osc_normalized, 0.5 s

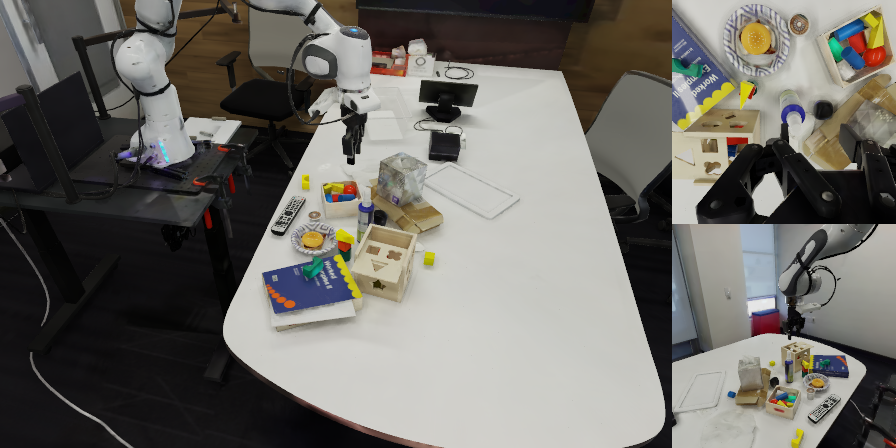R 626 -112 300, 2 2 -100, 17 99 2, 56. Camera 752 -1228 955, -12 77 -63, 99 16 0

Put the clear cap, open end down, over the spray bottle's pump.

[0.002, -0.002, 0.007, -0.006, -0.001, 0.005, -0.27]
